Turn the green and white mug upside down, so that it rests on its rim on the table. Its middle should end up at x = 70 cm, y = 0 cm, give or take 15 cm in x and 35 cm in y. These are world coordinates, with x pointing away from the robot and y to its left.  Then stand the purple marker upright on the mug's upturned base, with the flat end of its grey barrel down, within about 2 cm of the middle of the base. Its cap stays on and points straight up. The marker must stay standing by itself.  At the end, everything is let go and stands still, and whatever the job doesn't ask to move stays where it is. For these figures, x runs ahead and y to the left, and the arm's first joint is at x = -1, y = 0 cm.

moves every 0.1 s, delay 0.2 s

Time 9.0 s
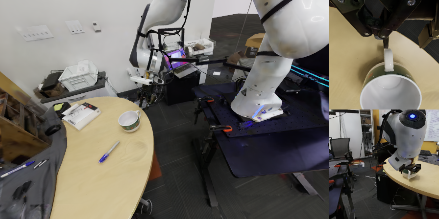C544 R451620380466574442415502552054e534477386

R485509503464500525500
R484508504468500523500
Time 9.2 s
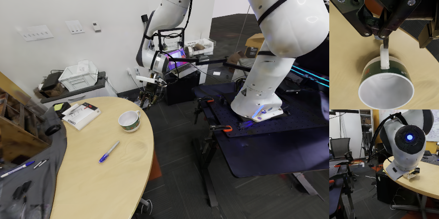C544 R452620379460559430414503551054e535482395

R483506505473500521500
R483502505482500516500
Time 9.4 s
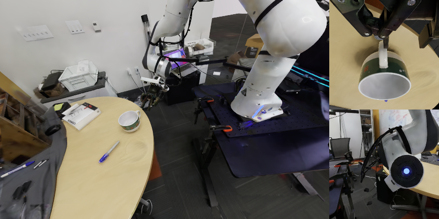C544 R452622379455543422414503551054e536491403

R484497504489500511500
R486493504494499507500
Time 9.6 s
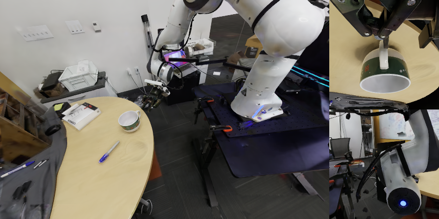C544 R452624379451529417414503551054e536500409

R488489503497499506500
R490488504498499505500
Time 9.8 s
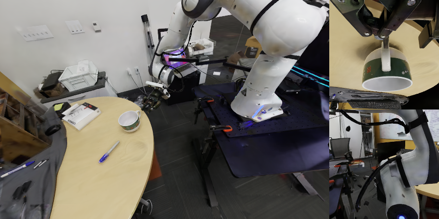C544 R451626379450523417415503552054e536505412

R493489504498499504500
R496492504498499503500
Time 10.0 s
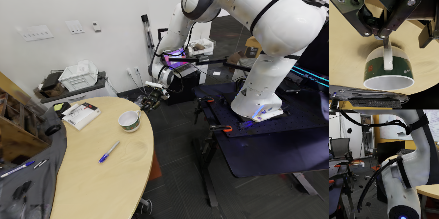C544 R449625379450522416415502552054e536506412

R499496503
R501499502
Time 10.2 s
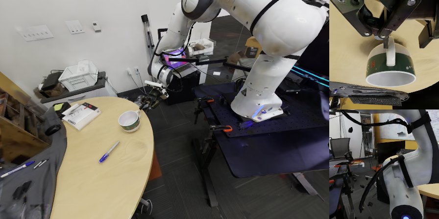C544 R448624379450521416414501552054e536506412

R502501500
R502502499
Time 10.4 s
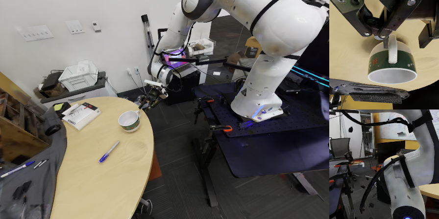C544 R448623380449519416414500552054e536506412

R501501498
R501500499
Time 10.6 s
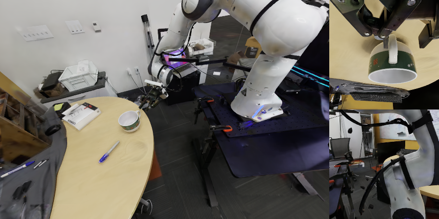C544 R448623380449519416414500552054e537506412

hold
hold
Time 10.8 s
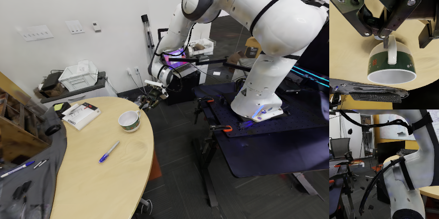C544 R448623380450519416414500551054e537507412

hold
hold
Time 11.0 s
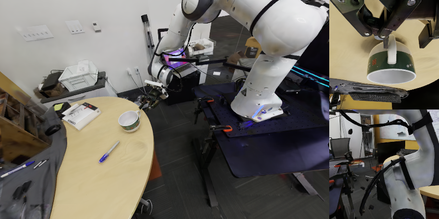C544 R448623380450519415414500551054e537507412

R491500498500498500500
R481501497499495501500
R475503490497495502490
R473507483495495502490
R476511476493497502494
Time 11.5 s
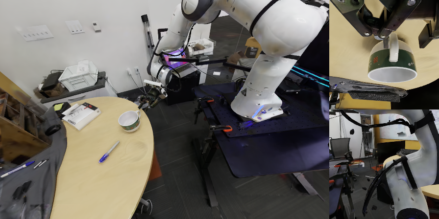C544 R446622380451518414413498549052e536508412

R479513472492498502500
R485511479494499501460
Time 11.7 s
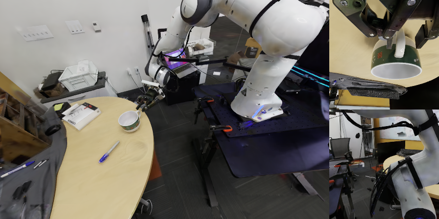C544 R442622378453515413412498547043e535511412

R490508489496499500460
R493504496498500499460
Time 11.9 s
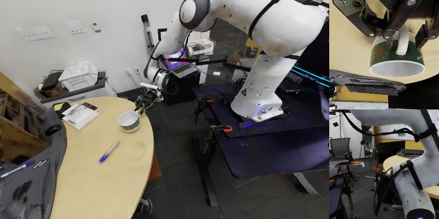C544 R440623374454511412411498546043e534515411

R494501500499500499467
R495500500499500498477
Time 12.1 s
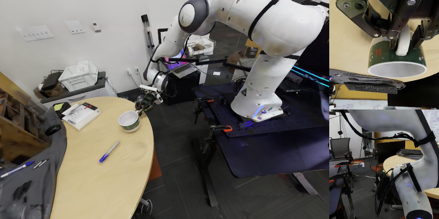C544 R439625372454509412411498546028e533518411

R496500499499500498484
R497500498499500498484
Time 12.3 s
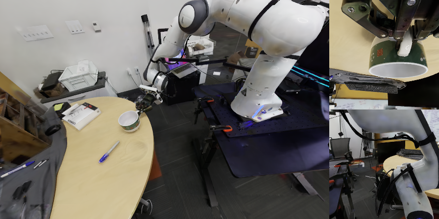C544 R439625372454509412411498546016e533519411

R497501498499500499484
R498496498
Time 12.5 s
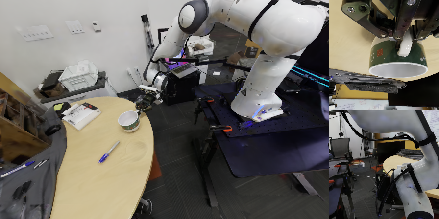C544 R439625372454509412411499546016e533519411

R499492499
R501485500505499509490
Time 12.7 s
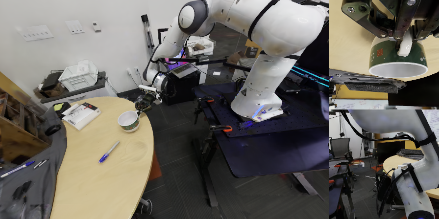C544 R438625372454509412411499546016e533519411

R502478500510498520490
R503474500520497538490
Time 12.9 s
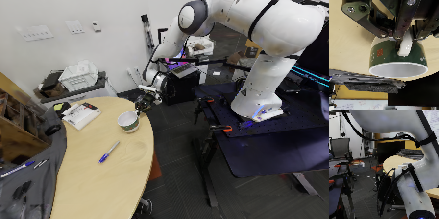C544 R438625371454509411411499546016e532519410

R505471500528495553490
R508473498533494562490
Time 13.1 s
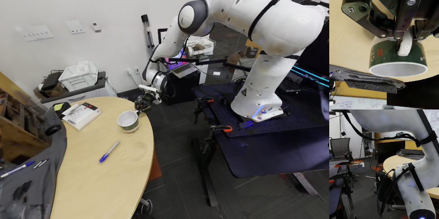C544 R437624372455509411411488544016e532518410

R511476497535494567490
R513480498536494568490
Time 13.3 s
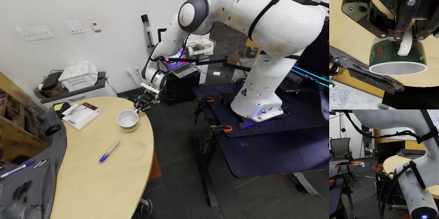C544 R437621372455509411417460538016e533517410

R513482498537494570490
R513483498537494570490
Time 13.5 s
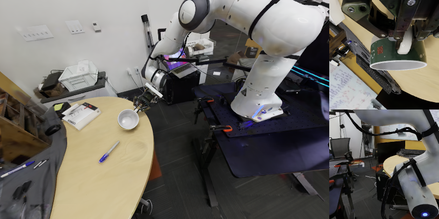C544 R437619372455509411434430526016e533515411

R512483497537494571490
R511484497538493571490
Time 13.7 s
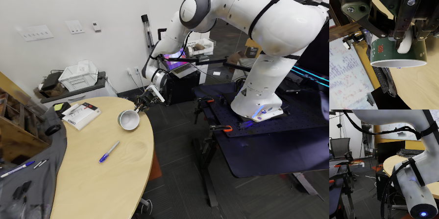C544 R438619372455509411461408511016e534515412

R511485497538493571490
R510490497538493571490
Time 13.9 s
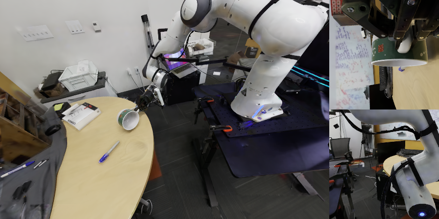C544 R439619372455509411494400493016e536514413

R510494497538493571490
R508502497538493571490
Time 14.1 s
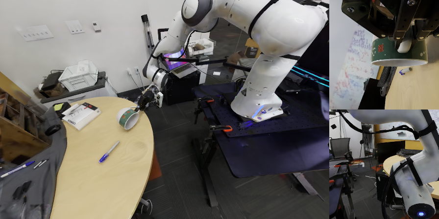C544 R440619372455509411529407476016e537514415

R506508497537493572490
R504512497531494562490
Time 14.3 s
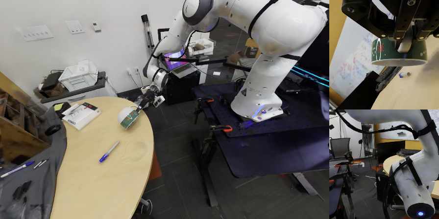C544 R441619372456510411559428462016e538514416

R501515497525495553490
R498515499516498536490
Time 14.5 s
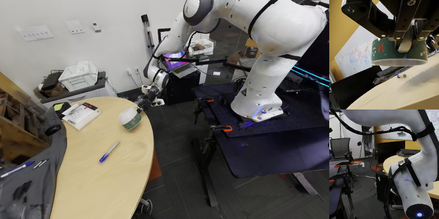C544 R442621371456512411579459455016e539516417

R495515501510499523490
R495513502506500513490
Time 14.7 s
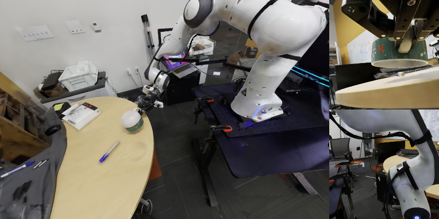C544 R443625371456511411588483455016e540519418

R496513502504500508490e511521509
R497511502503500506490e512519510
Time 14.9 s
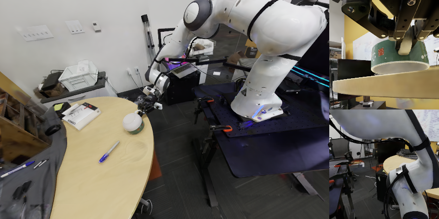C544 R443627370456510411589493455016e540522418

R497510502503501505490
R497508502503502504490
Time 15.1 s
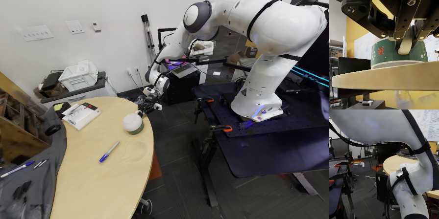C544 R442628370456510411589495456016e540524419

R497506502503502503490
R497503501504501503490
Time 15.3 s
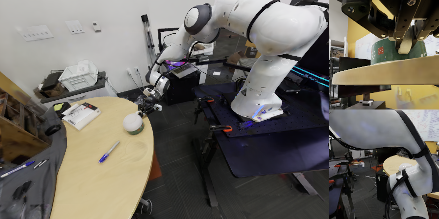C544 R442629371456509411590496456016e541527420

R497502501504501503490
R497501501504501503490
